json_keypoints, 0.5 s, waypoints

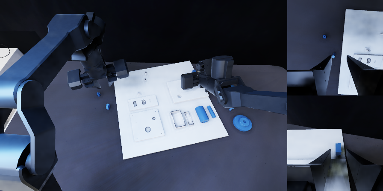R 547 -121 33, 82 19 -55, 22 -98 -1, 32. L 418 244 117, 12 4 -99, 32 -95 0, 32. Camera 118 70 538, 52 6 -85, 5 -100 -4
{"right": {"points": [449.0, -143.5, 98.3, 541.2, -95.9, 32.7, 552.5, -146.3, 32.4]}, "left": {"points": [404.3, 239.5, 235.9, 426.4, 219.8, 116.8, 409.9, 268.8, 116.9]}}

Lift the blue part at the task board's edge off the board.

{"right": {"points": [449.2, -143.3, 98.2, 544.3, -110.4, 32.0, 549.1, -131.4, 32.0]}, "left": {"points": [404.6, 239.7, 236.4, 426.4, 219.7, 117.2, 410.4, 268.8, 117.3]}}
